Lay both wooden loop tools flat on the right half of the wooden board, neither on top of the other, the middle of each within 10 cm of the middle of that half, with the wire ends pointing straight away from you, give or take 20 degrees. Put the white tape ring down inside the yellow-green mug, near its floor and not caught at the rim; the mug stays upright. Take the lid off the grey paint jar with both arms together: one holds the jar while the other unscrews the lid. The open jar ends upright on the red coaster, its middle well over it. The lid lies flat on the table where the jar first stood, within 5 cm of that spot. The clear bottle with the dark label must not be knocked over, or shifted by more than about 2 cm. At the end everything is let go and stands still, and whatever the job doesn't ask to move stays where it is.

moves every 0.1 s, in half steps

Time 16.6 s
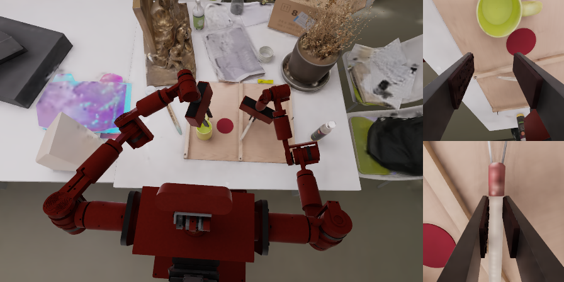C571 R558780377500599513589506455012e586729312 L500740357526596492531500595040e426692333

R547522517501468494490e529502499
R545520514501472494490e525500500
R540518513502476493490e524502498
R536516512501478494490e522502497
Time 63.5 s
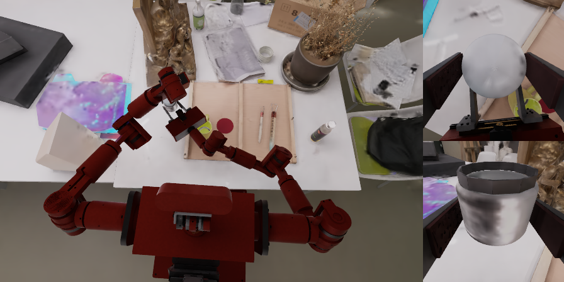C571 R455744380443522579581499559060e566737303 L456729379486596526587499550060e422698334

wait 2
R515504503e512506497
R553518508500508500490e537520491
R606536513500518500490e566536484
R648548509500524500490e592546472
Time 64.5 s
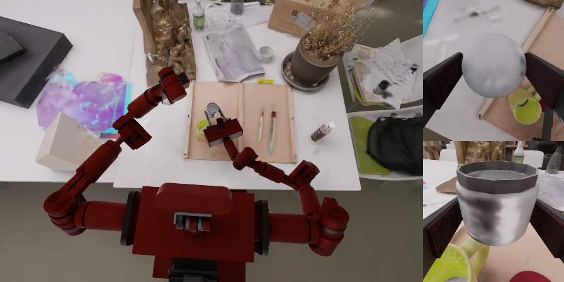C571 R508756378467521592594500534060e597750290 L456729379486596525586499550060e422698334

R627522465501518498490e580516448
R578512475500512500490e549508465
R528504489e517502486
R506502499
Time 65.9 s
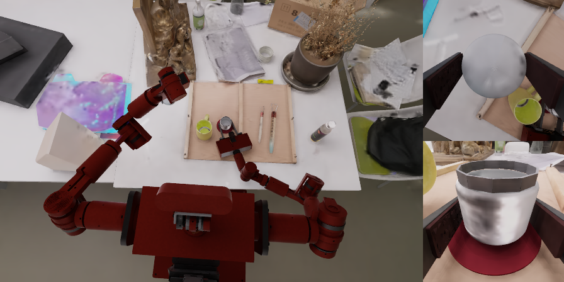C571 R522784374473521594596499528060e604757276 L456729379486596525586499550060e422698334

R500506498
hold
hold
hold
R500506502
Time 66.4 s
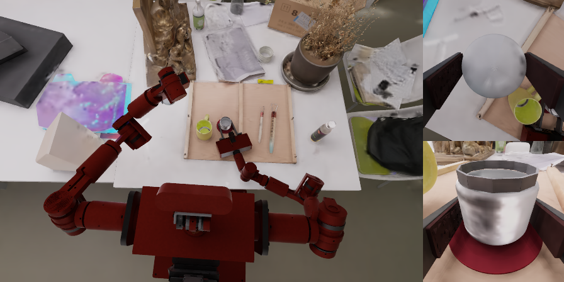C571 R521784374473520594596499528060e604757275 L456729379486596525586499550060e422698334

R500516502
R500510500500500500521e485514471
R500500500500500500521e485518463
R500502498498500500515
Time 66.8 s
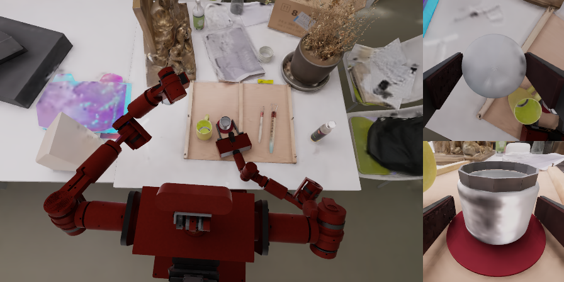C571 R521785375473520594596499528080e602759271 L456729379486596525586499550060e422698334

hold
R501488496e490510474
R502476493e490512465
R502476491
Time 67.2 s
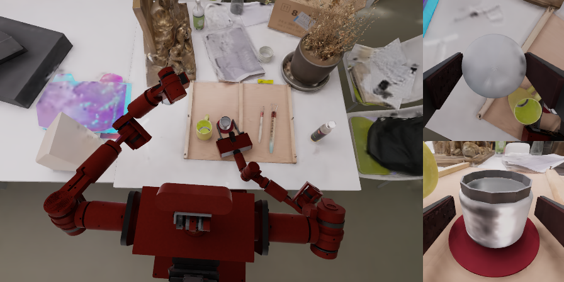C571 R521782374472520594596499528080e601761267 L456729379486596525586499550060e422698334

R502474493
R502474493
R503480495e493506479
R503480495e490508478
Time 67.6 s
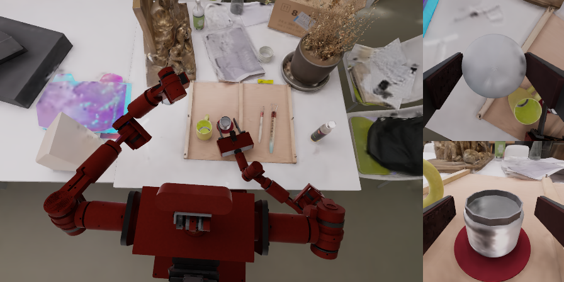C571 R522777373473520594596499528080e601761265 L456729379486596525586499550060e422698334

R502478491
R502474491
R502474493
R502474493
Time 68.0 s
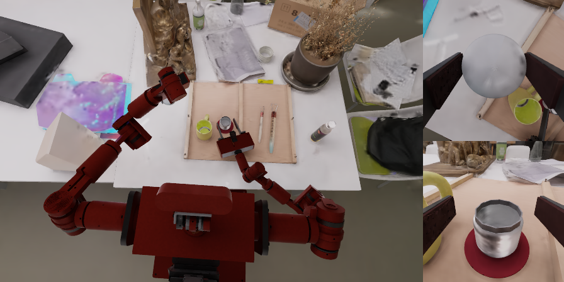C571 R522772371472521594596500528080e602761264 L456729379486596525586499550060e422698334

R503480495
R501492498
Re494504491
Re492504492
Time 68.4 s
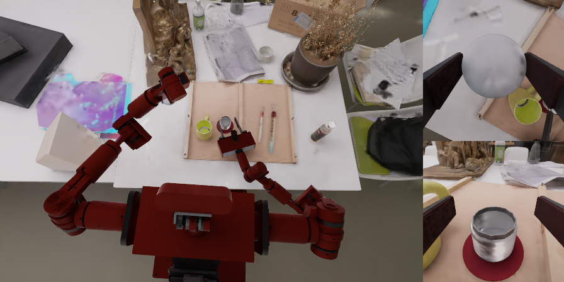C571 R523770371473520594596499528080e602761264 L456729379486596525586499550060e422698334

hold
hold
hold
L499506506e498500500
L498520519498504499490e494506501
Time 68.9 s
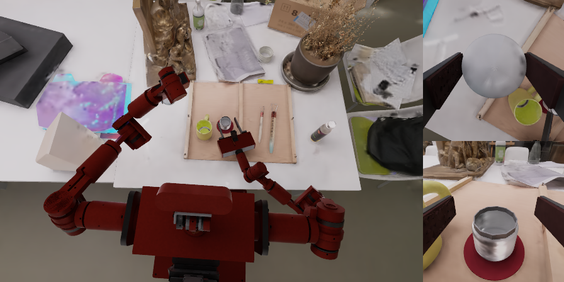C571 R523770371473520594596499528080e602761264 L456730380486596525587500549060e422699334

L496540536495510495490e488514501
L490558554494512493490e480522501
L481574566496514493490e475528500
L469586575499516494490e469534499
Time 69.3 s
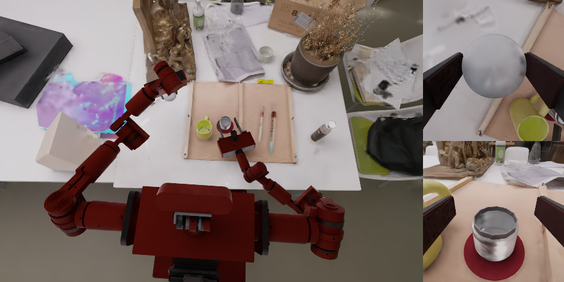C571 R523770371473520594596499528080e602761264 L453743392493597523592497540060e417703334

L456598581499518496490e467536498
L444604582501520498490e466536496
L432608576504522499490e464538494
L421610566505522503490e465536492
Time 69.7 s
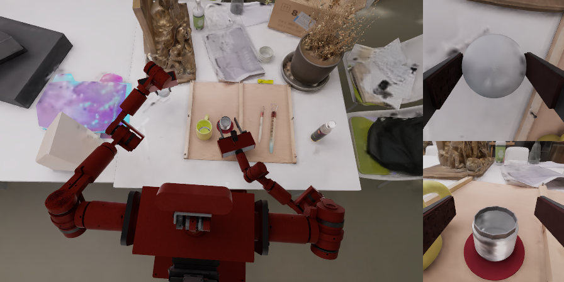C571 R523770371473520594596499528080e602761264 L441765408499597525597495524060e411710333

L419604555503520505490e469532493
L422592542503518505490e473526492
L431576531503514505490e476524493
L447560519503510505490e482518494
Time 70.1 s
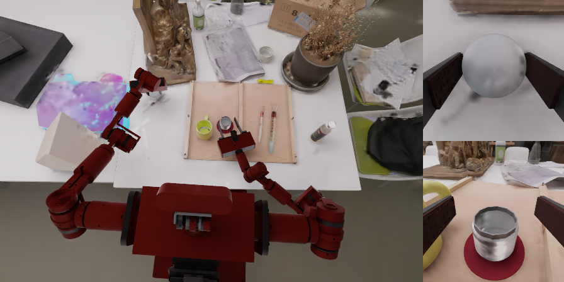C571 R523770371473520594596499528080e602761264 L426783417498596528599499512060e405716332

L469534509503508503490e489512497
L486514503e496504499
L496502501
hold
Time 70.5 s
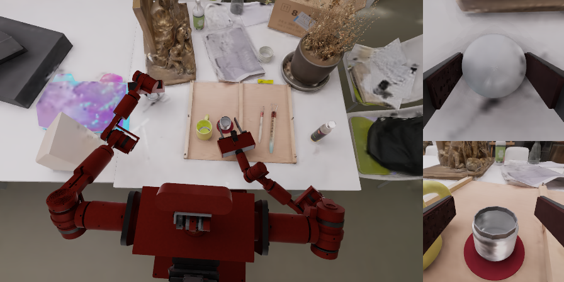C571 R523770371473520594596499528080e602761264 L423787417498596529600499509060e404717331

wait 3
L500510500
L500520500
L500514500500500500521
L502504500500500500521
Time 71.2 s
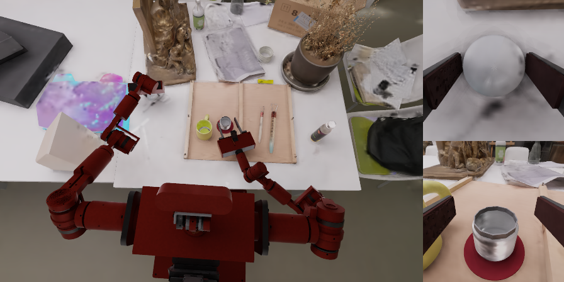C571 R523770371473520594596499528080e602761264 L423789418498596529600499509072e404718331

L500486500500500500515
L500474500
L500472500
L500472502
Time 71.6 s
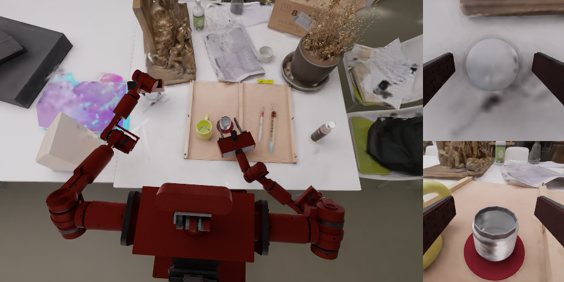C571 R523770371473520594596499528080e602761264 L423785418498596529600500509080e404717331

L500478500
L500476500
L500474500e490484509
L500470502e488482509
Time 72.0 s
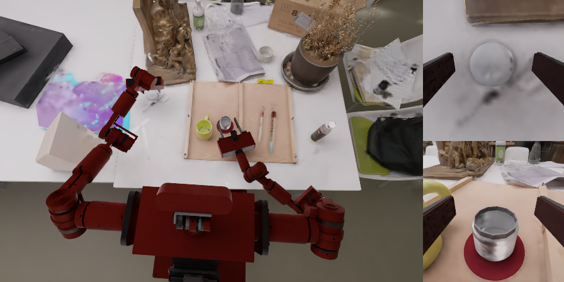C571 R523770371473520594596499528080e602761264 L423779418498596529600500509080e403715332

L500472500
L500476500
L500488500
hold
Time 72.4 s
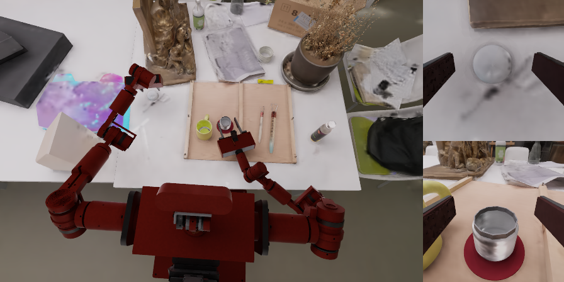C571 R523770371473520594596499528080e602761264 L423775418498596529600500509080e402714333

hold
hold
hold
hold
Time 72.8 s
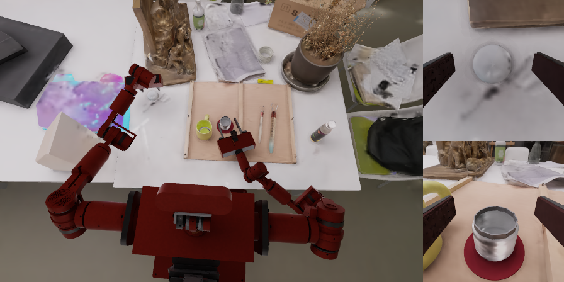C571 R523770371473520594596499528080e602761264 L423775418498596529600500509080e402714333

hold
hold
hold
hold
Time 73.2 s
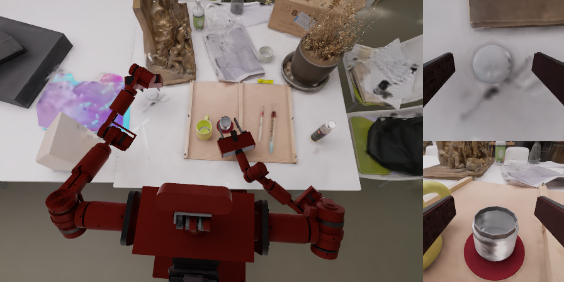C571 R523770371473520594596499528080e602761264 L423775418498596529600500509080e402714333

hold
hold
hold
hold
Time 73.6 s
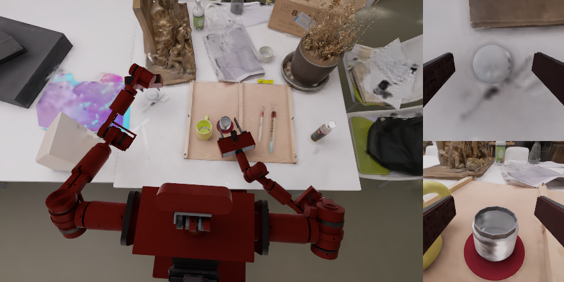C571 R523770371473520594596499528080e602761264 L423775418498596529600500509080e402714333

done
